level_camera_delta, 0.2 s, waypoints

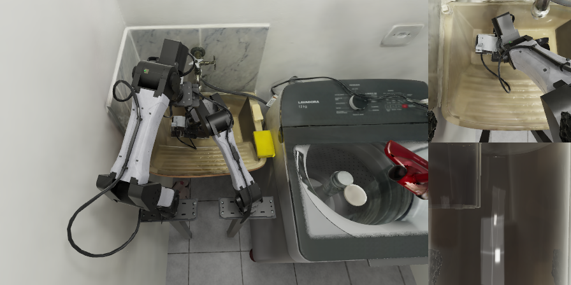R -122 1047 635, -30 92 27, 4 -27 96, 84. L -107 577 455, -1 88 47, 100 0 3, 94. Camera 1088, 1 88 47, 100 -1 0

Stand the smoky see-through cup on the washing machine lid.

R500487503499499503475 L500500500
